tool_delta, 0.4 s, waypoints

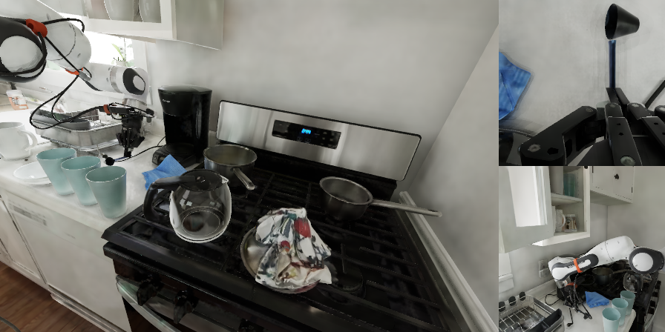R -462 378 770, -4 90 -44, -94 12 33, 4. Camera 423, 5 44 90, 99 -11 0

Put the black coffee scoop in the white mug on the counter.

R590530466493478463496
